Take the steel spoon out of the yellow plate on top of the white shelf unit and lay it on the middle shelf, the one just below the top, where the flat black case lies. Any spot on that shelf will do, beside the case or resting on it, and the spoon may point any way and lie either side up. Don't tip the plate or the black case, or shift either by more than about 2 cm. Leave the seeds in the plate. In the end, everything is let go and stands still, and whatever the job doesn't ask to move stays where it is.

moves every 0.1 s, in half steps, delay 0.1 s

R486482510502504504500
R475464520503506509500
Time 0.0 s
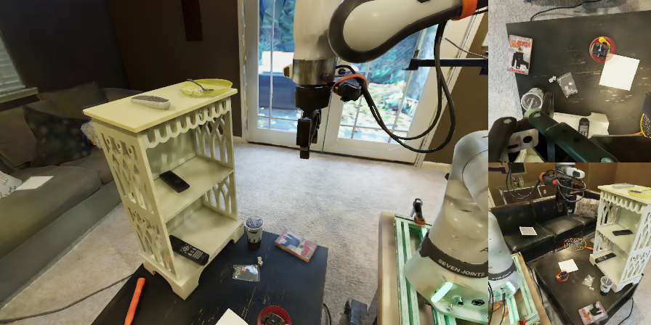C532 R541576384505600497457500410084e645490337

R454436537508512517500
R438414552512518522500
R419396569516524527500
R407384581518526531500
R396382590521528530500
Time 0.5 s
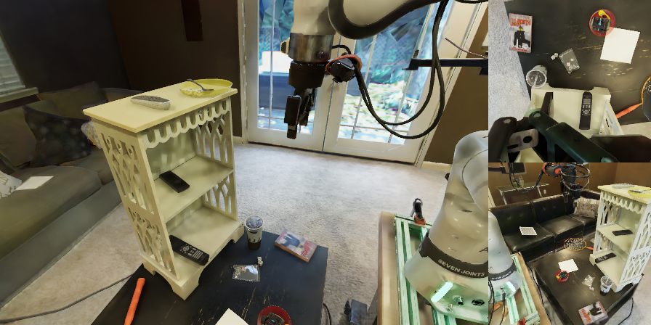C532 R530561392491599504449499414084e644489337

R389384598524530530500
R383392603526532529500
R377398606529532528500
R372408610529532528500
R367414614530532527500
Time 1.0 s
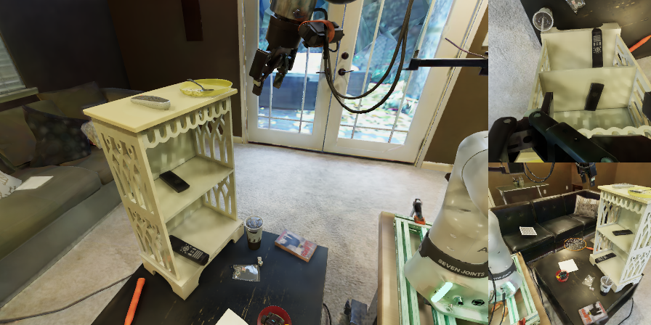C532 R510540409472593522435499424084e635487340

R364424619530532527500
R360432621530532527500
R357444622531530525500
R355452621531530525500
R366464611529526521500
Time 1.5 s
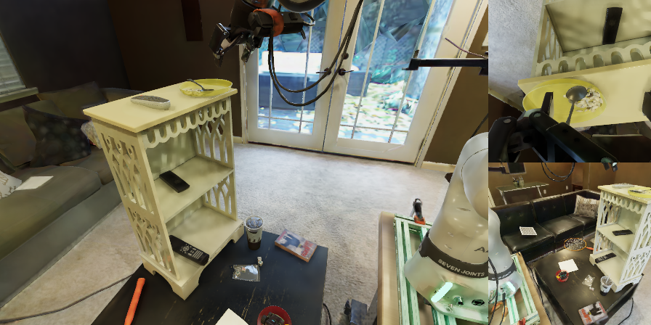C532 R487527429464581546422501437084e619486348

R377474602525524521500
R401480584521518516500
R419484569517514514500
R446486546511510509500
R468486527507506507500
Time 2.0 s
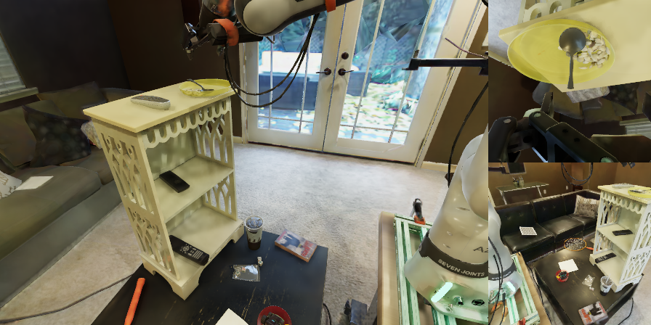C532 R470525442463571559416501446084e605488357

R485488516504504505500
R493488510
R497490508
R497494508
R498498506
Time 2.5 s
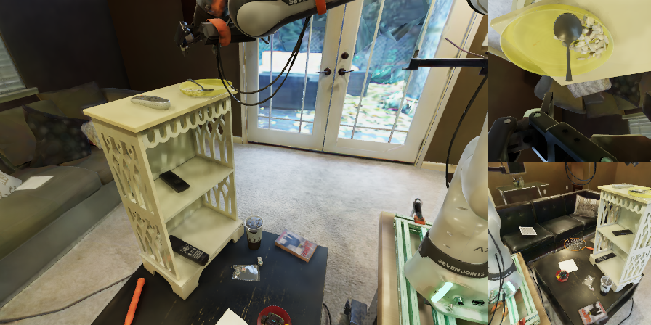C532 R468524444462570561415500447084e602489359

R500500504
hold
hold
hold
hold
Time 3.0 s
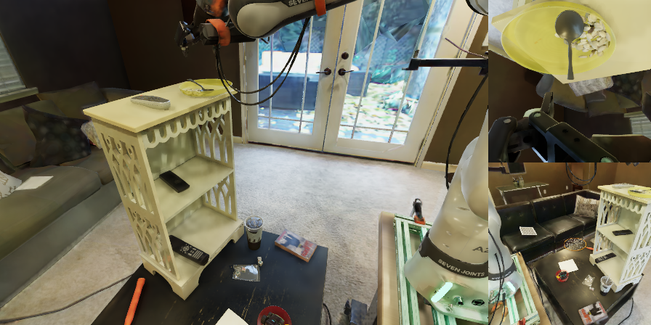C532 R468524444462570561415500448084e602489359

R494512513502498501483
R490526530502498501483
R484548551503498502469
R479566570505498503478
R475580584505496503469
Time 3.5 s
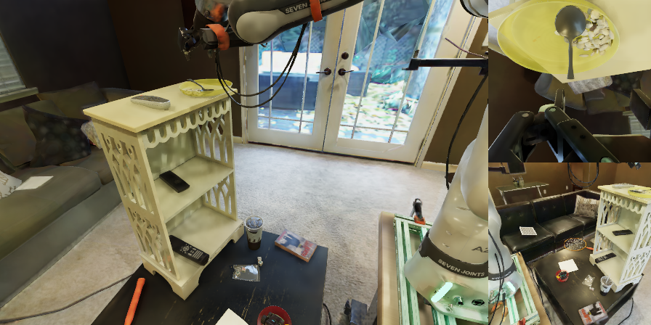C532 R466528450461568562415500447055e599491362

R475586591507496504478
R472586587505496503484
R472580580505498503493
R472568565
R471558553
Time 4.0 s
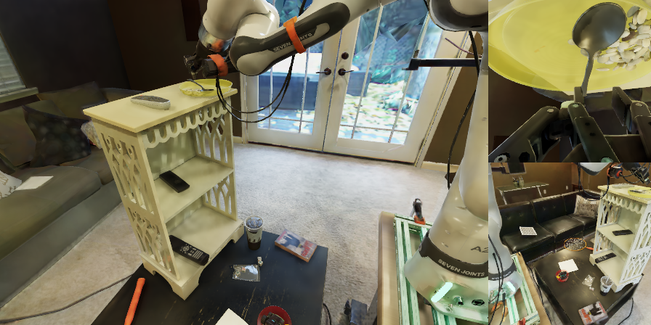C532 R462545466458565563416500445031e593495371

R476540537
R481528526
R486514517
R492504512
R497498508503500502469
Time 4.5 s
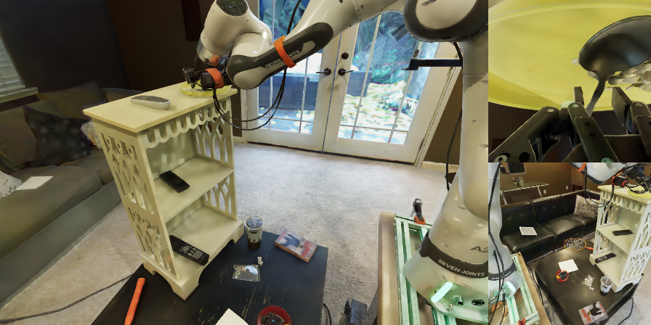C532 R458552470458565563417500445031e588499375

R500496504503500499469
R501496503503500499472
R502498501503500499481
R502498501503500499490
R502498501500500500493
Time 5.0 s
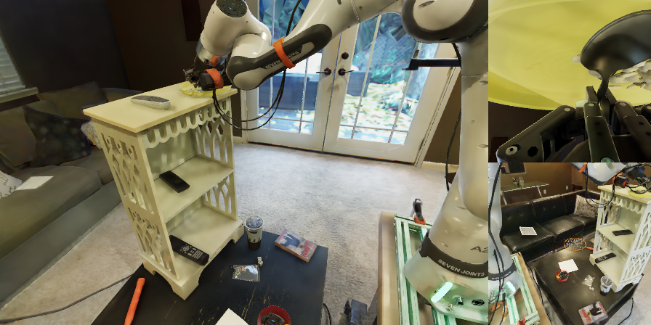C532 R458552471458564564417500445007e588499376

R501500498500500500493
R499500497500500500493
R499500497
hold
hold
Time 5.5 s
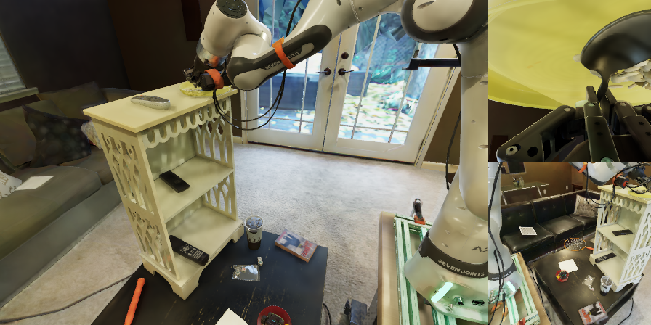C532 R458551471458564564417500445007e588499375

hold
R501482498
R501464498
R504436493
R511414486
R520414477
R525422469497500493493
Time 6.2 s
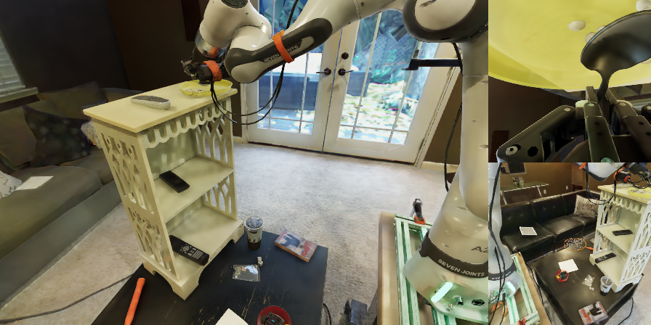C532 R457541471456562565417498445007e588498374

R523452472497500491493
R521478478497500491493
R517498485497500491493
R514506490495498492493
R514508490495498492493
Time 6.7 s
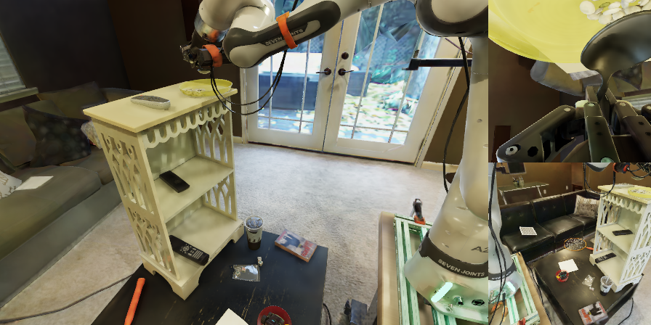C532 R458534469456562565416498445007e591496372

R514508490495498492493
R513506491497498493493
R512502493
R509498497
R508498498
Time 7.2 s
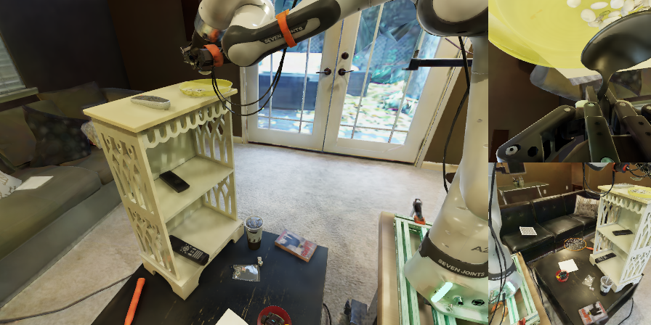C532 R459535468457564564417500445007e591496372

R507500500
R504502500
hold
hold
hold
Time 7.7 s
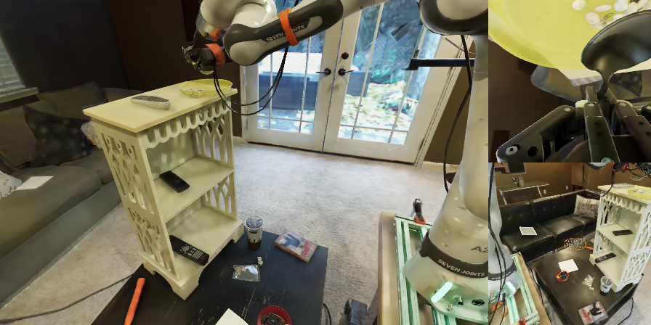C532 R461535468458565564417500445007e592496371

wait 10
R513498484
R530498469500502500493
R560498441
R586496418500506500493
R614496390500506500493
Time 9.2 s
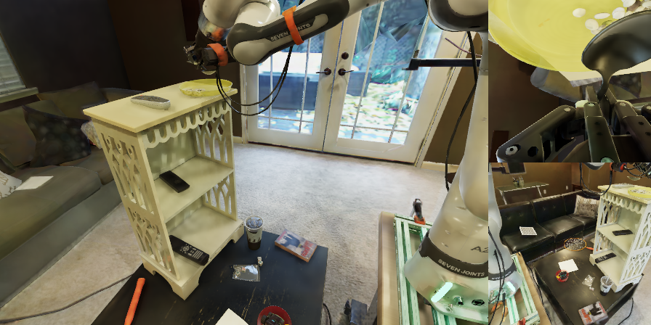C532 R464535463458565563417500445007e597493366

R635496373502508501493
R647504361503508499493
R653512359504508500493
R649534358504508500493
R641552360503508502493
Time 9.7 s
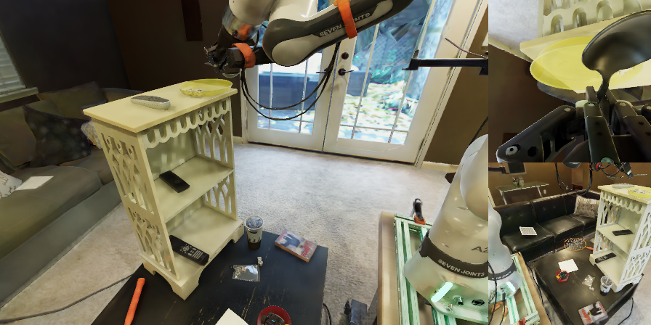C532 R485535440460565564415500447007e616487349

R615586370503506502493
R593610379503506502493
R555636404503504502493
R526650426502504504493
R493656455504502505493
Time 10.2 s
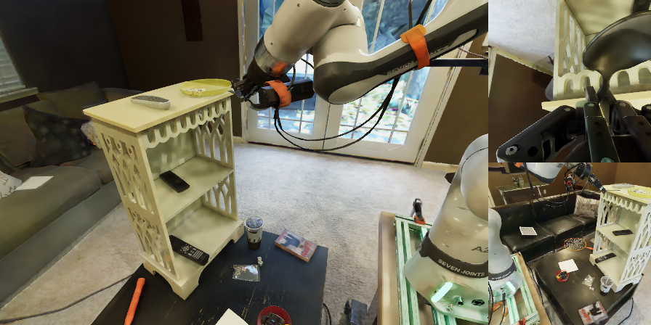C532 R501556418463566565414501450007e628487336

R467658477504502505493
R444660490
R427660498
R411658509496500507493
R397652519495500508493
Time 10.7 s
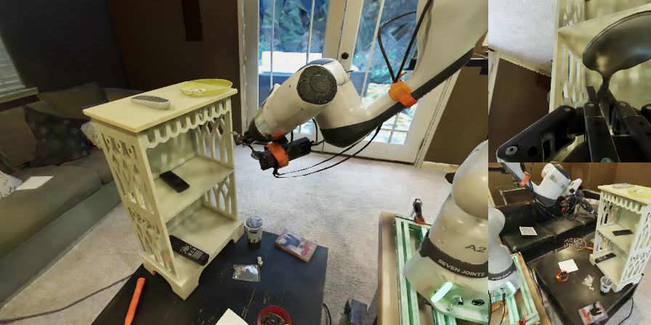C532 R499588412464564567413504450007e615487342

R387644539497502508493
R380642553497502508493
R374632573497502508493
R372624591499502509493
R373604611500502507493
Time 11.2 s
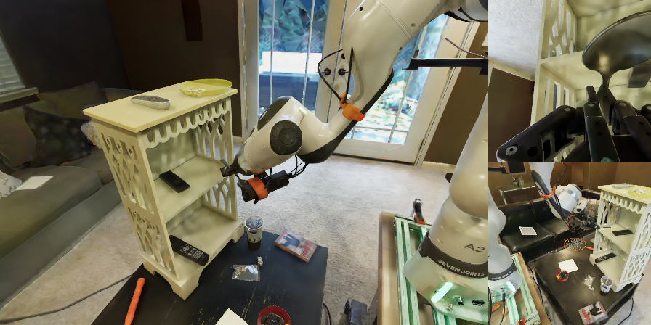C532 R486613419464566566414503450007e596494367

R377588628502502508493
R380570637502502508493
R384560642505500508493
R389550638505498503493
R393546633505498503493
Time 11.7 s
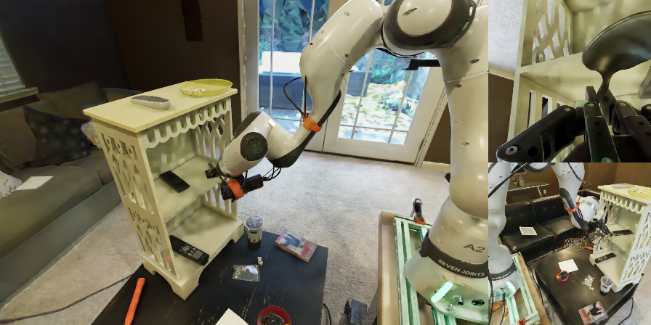C532 R471626441464566566412500452007e582509386

R399542623503496502493
R403538616503496502493
R411534609
R417530603
R427534591500498500493
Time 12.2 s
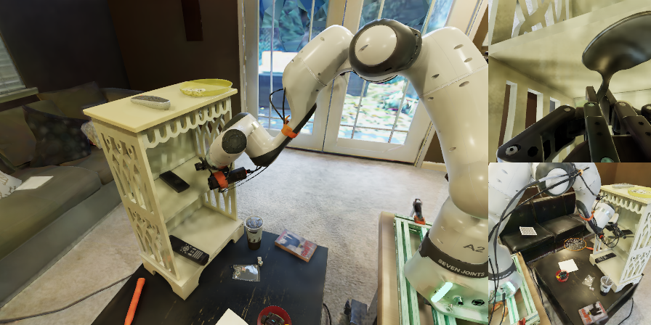C532 R459630460463565566413500451007e575523396

R433540581497498498493
R448546559495498497493
R461548542493498496493
R471542526495498497493
R476532518
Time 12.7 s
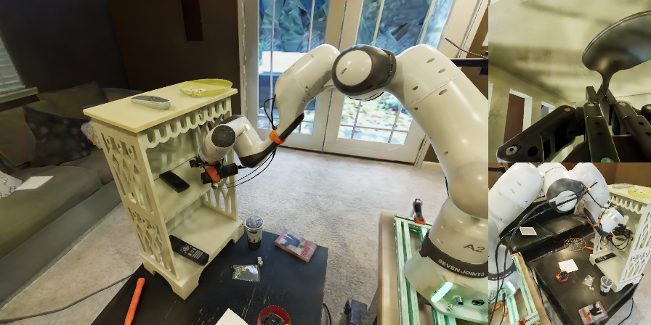C532 R453635469464568564413500451007e572533401

R481522514
R484516511
R485512509
R487512509
R487512509
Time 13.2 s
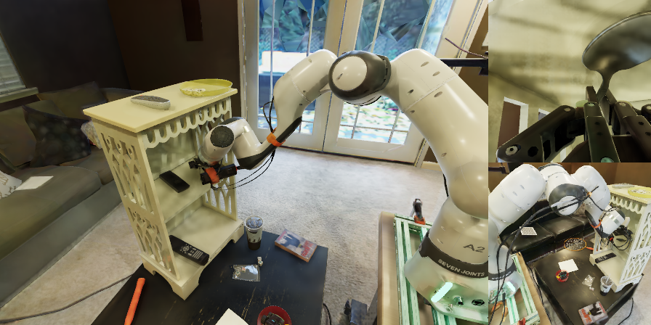C532 R452637470464569563413499451007e571536402

R488512507
R492510505
R497506505
R500500504
R502498504
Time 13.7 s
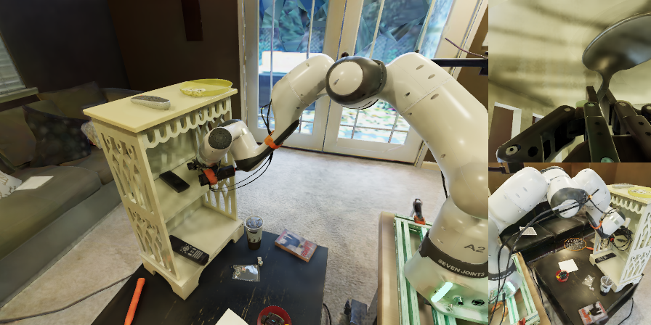C532 R450638470464569563413500450007e570538402

R504498500
R504498500
R504498498
R504498498
R504498498
R504498498
R504498498
R504498498
R504498498
R504498498
R504498498
R504498498
R504498498
R504498498
hold
R503498499500500500524
R501498498500500500524
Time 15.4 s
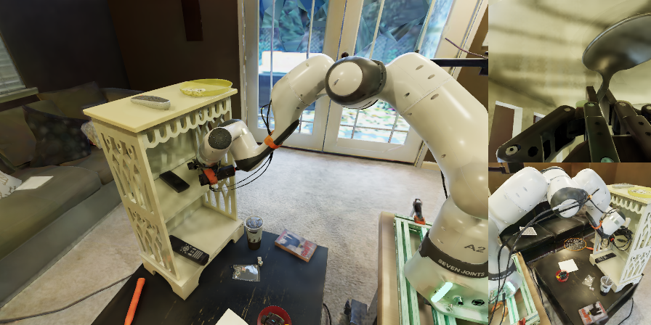C532 R450638470464568563413500450008e570538402

R500498500500500500524
R500500500500500500515
R500500500500500500507
hold
hold
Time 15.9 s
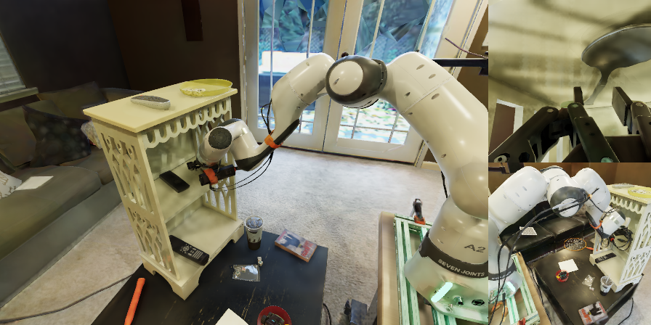C532 R450638470464568563413500450032e570536401

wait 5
R507490490
R511478479503500502500
R527464455507500504505
R538450434508500505505
R559448405509500504508
R576450382508502503500
R589454369509502501508
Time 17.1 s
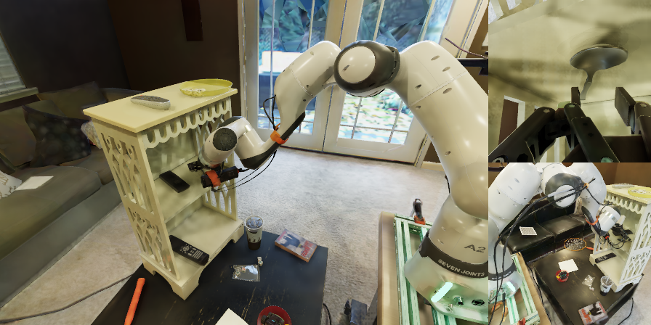C532 R455633458462568563414498449041e573526397

R597454365509502501505
R592456376510502499528
R584456388512502500524
R565460414512502500537
R546464432511502502528
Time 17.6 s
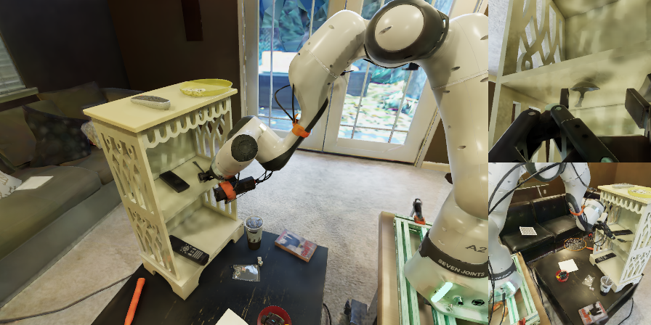C532 R470629435463568563413499450065e579510386

R523470460509500504519
R506474480509500504511
R493480493509500504500
R485482497509498504500
R482484498508498505500
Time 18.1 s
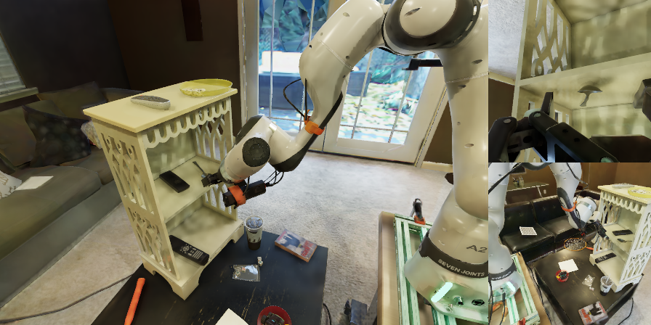C532 R476627430464568564413500451084e582505381

R479484499508498505500
R481486497507498504500
R485490497
R488494500
R493496503
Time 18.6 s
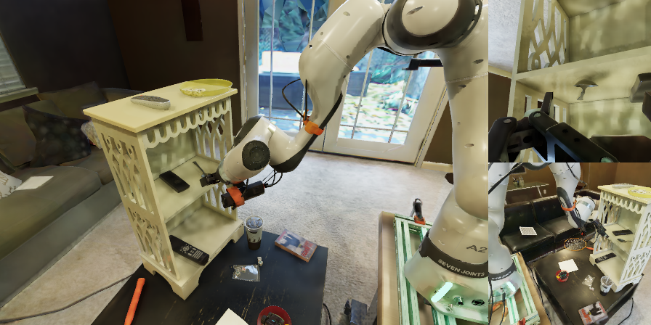C532 R474625430462565566413500451084e582505380

R495498504
R497500505
R498502503
R499504502
R499504502
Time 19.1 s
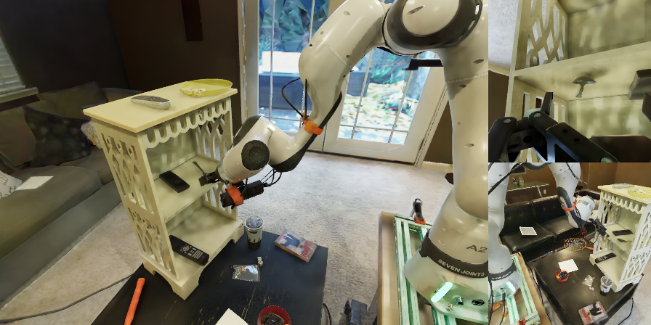C532 R473625430462564567413500451084e582505380

R499504502
R499504502
R499504502
R499504502
R500506500
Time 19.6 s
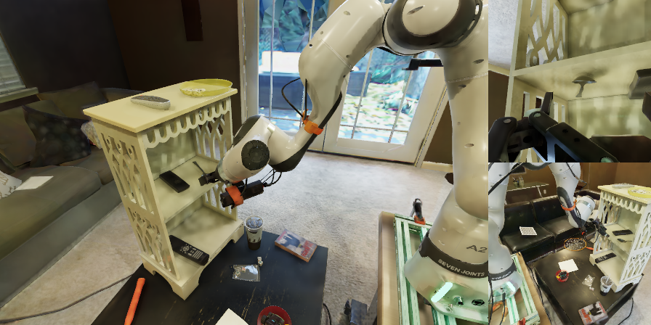C532 R473625430462564567413500451084e582505380

R500506500
R500504500
R498504499
hold
hold
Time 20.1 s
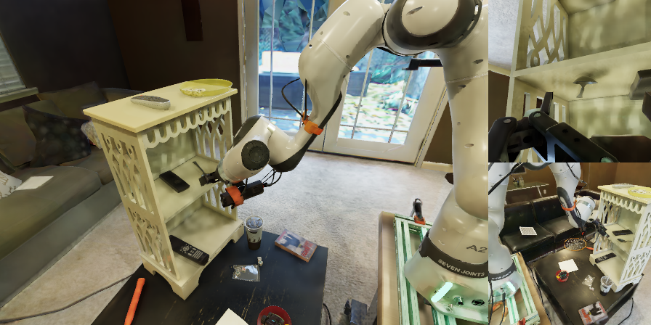C532 R473625430462564567413500451084e582505381

hold
hold
hold
hold
hold
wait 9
done
